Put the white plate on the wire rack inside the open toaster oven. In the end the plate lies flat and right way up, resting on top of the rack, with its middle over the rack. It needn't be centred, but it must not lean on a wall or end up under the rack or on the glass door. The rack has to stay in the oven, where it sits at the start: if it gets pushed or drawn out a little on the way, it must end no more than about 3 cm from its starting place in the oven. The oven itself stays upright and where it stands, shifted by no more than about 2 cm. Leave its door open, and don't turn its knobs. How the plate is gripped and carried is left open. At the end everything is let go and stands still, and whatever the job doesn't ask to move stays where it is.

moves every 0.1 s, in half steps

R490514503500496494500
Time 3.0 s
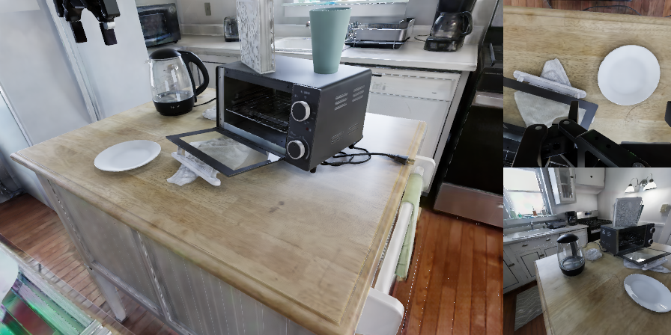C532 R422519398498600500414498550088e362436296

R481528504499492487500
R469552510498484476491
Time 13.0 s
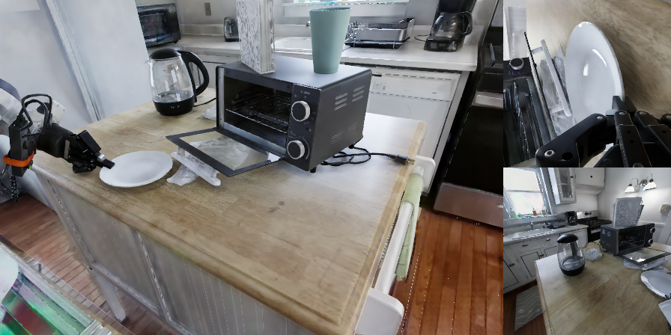C532 R405589402587547484454588508004e323460350

R497498503
R494490500
R491482496
R488454493
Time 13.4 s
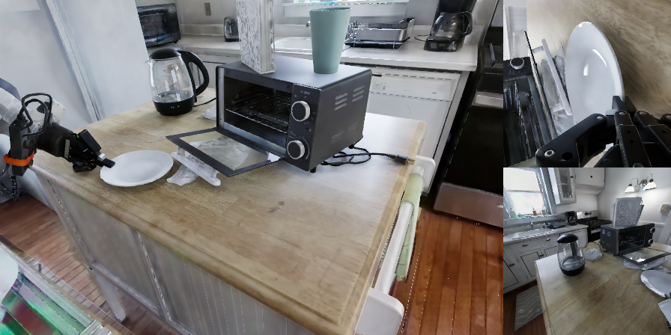C532 R406588403587547485454588509004e323459349

R483430487499500497497
R481404482498502495497e541434432
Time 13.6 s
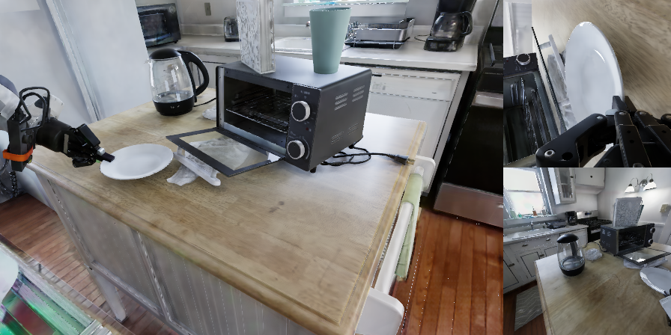C532 R406583404588545486456589509004e323458346

R481392478498504495497e554424424
R493394478497504497497
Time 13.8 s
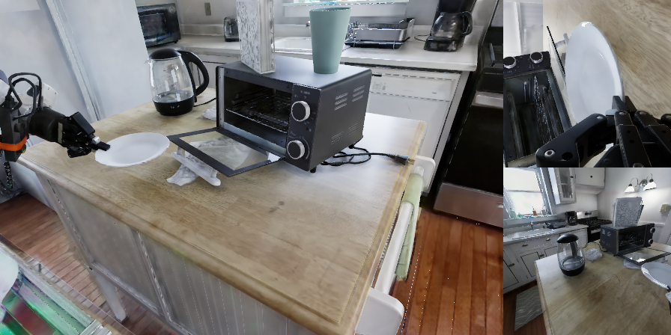C532 R405575405589543487458590509004e325454341

R510400478494504498497
R519424477494504500497
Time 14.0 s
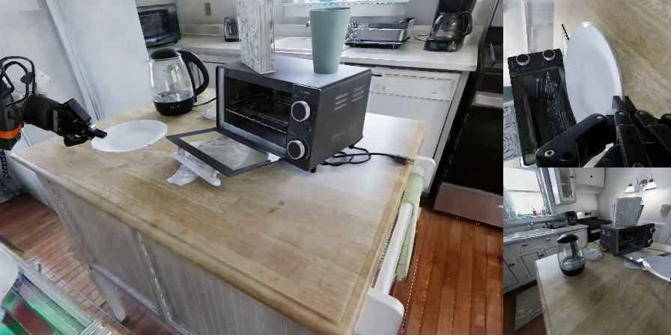C532 R407567405590541487460591509004e328450337

R523446479495506502497
R511472476494506504497
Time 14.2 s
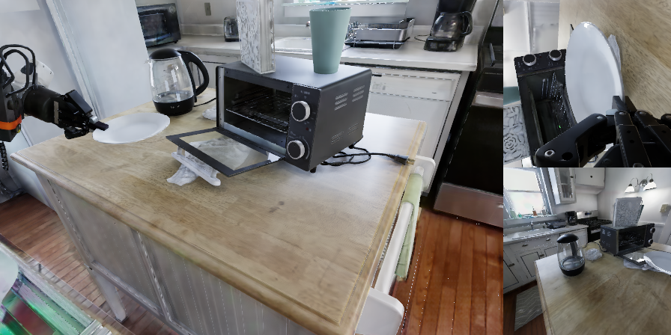C532 R409563405590542486459591509004e331447335

R501486479495504502497
R494494481
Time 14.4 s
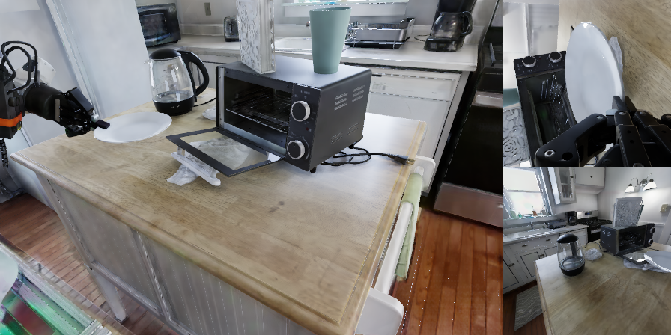C532 R410563404589543486458590509004e333446335

R492494482
R491494484
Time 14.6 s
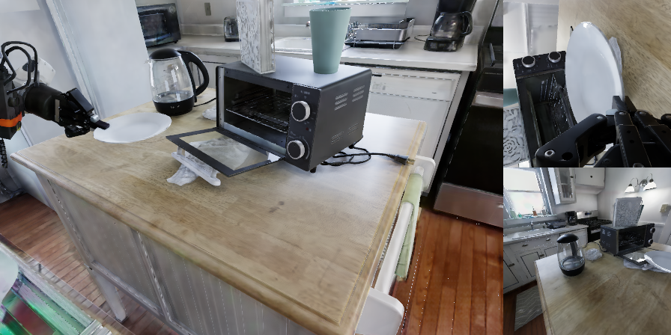C532 R410563404589543486458590509004e334445335

R493492485
R493494489
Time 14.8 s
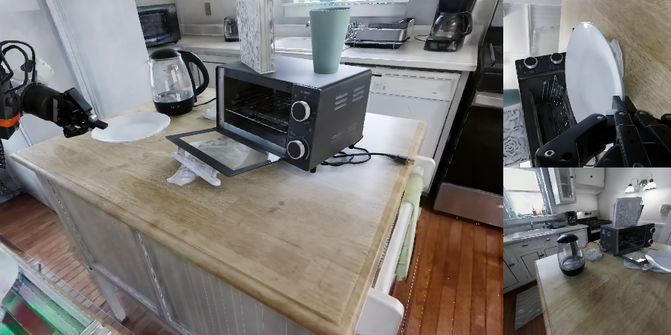C532 R409562403590542485459591508004e334445335

R495498492
R498500495
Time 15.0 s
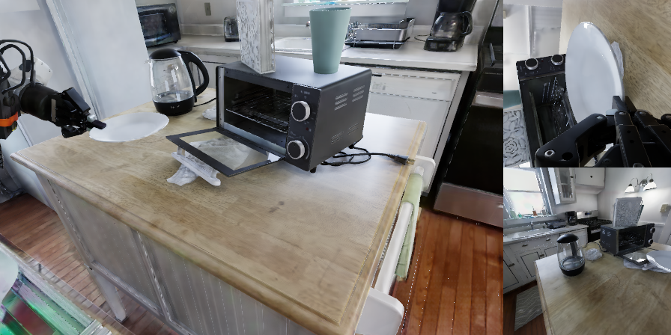C532 R409562402589542484459591507004e335444334

hold
hold
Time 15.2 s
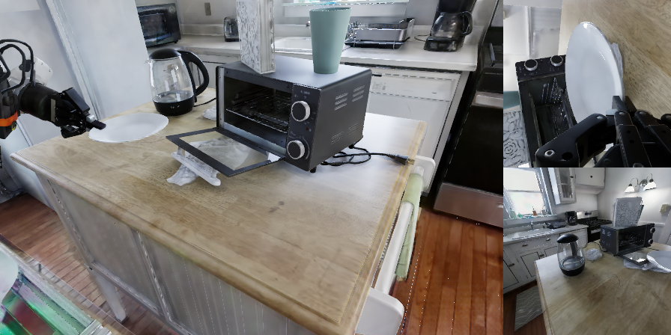C532 R409562402589542484458591507004e336444334

hold
hold
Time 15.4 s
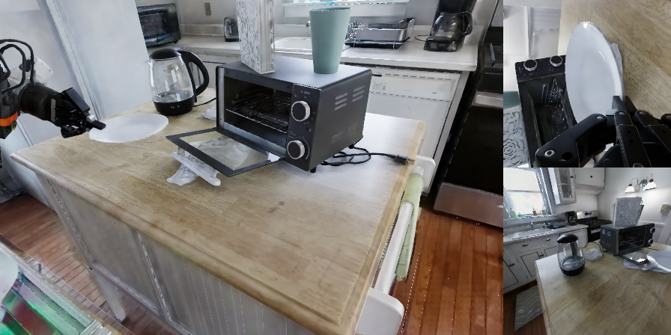C532 R409562402589542484458591507004e336444334

hold
R515500501503496499497
R529500502501492498497
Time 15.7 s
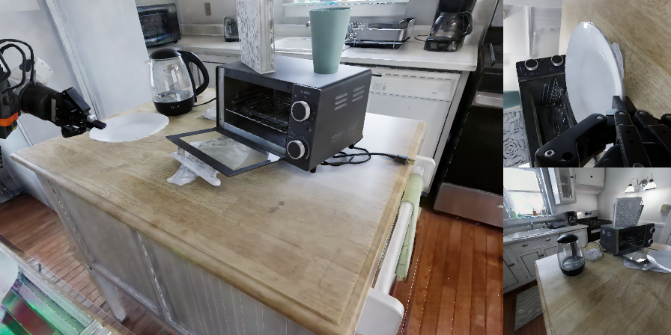C532 R410561402590541484459591507004e336444334

R557502502500486500497
R575506505501478503497
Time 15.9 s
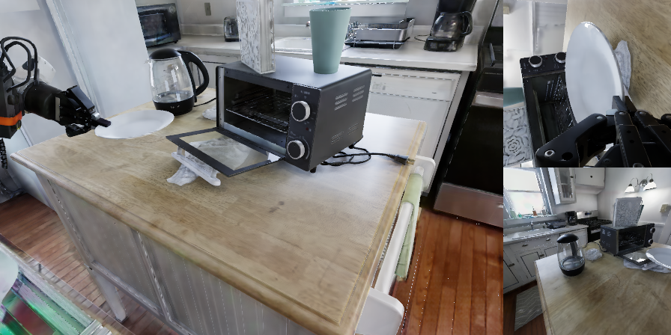C532 R414561402591540487460592505004e337443334

R576510503502478505497
R581510501502476505497
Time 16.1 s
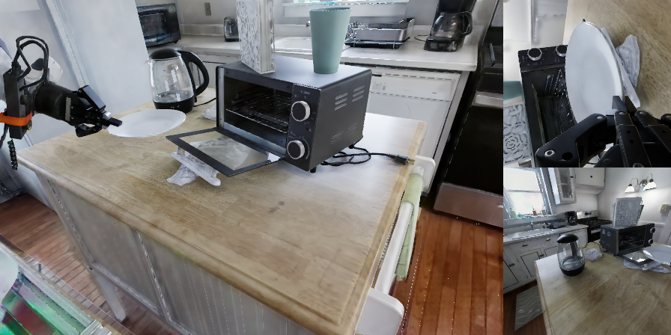C532 R420561402591541492459591503004e338443334

R582508503503474503497
R590504506504472501497
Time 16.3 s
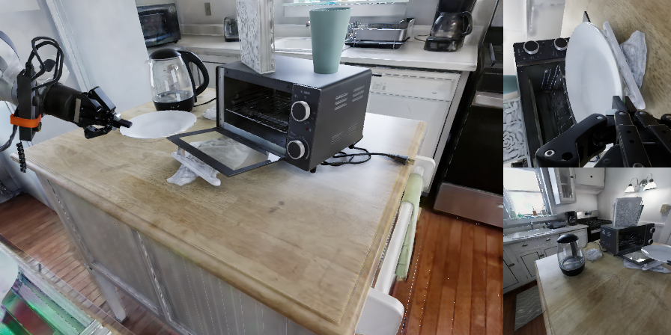C532 R426562402590543497457590500004e338442334

R566500506503478499497
R573498504503480499497
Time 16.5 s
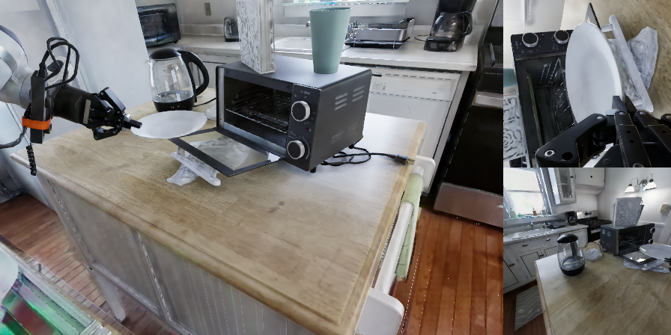C532 R431563402590543502457590498004e336444335

R580496509503478499497
R595494510503474499497
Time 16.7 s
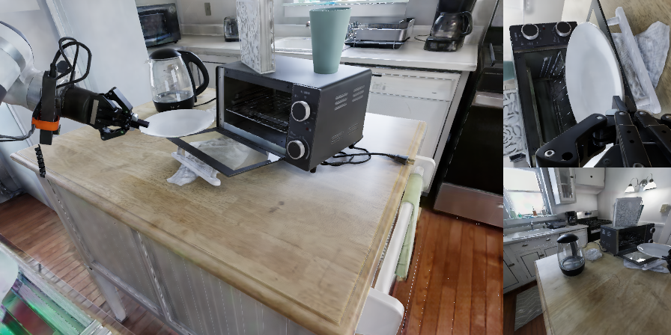C532 R435563403590543507457590497004e335445336

R576494503501482498497
R578494502501484498497e453562574
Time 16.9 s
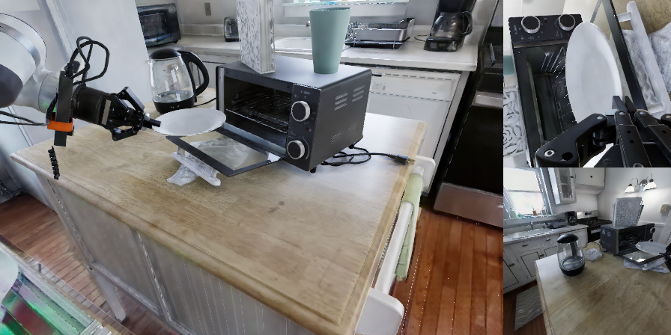C532 R443563403589543513457590494004e331449342

R579494513501482498497e481552585
R585496524501480498497
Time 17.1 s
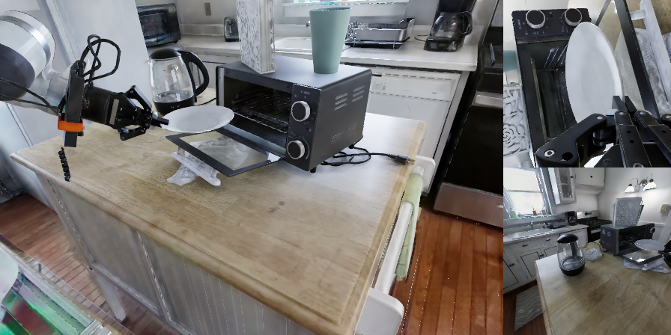C532 R448561403589542518459591492004e331451346

R593502531499484502497
R592508539499488504497
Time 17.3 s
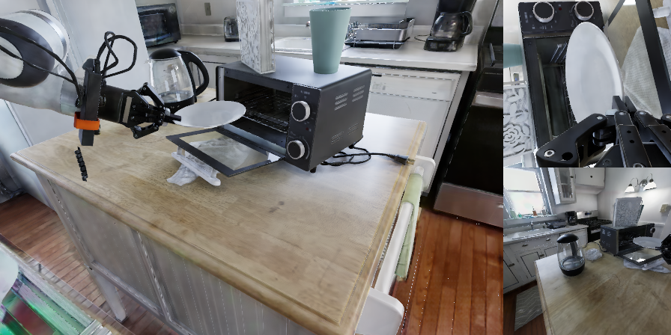C532 R456560405589540522461592490004e335451352

R580514543500490506497
R576514554500494506497
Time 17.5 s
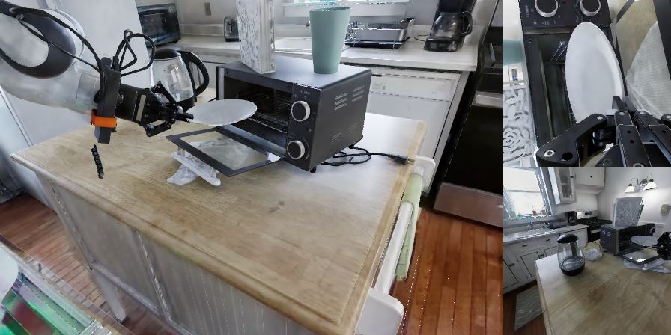C532 R462560407588540524461591488004e341450357

R575514561502496507497
R565514559502496507497e596486545
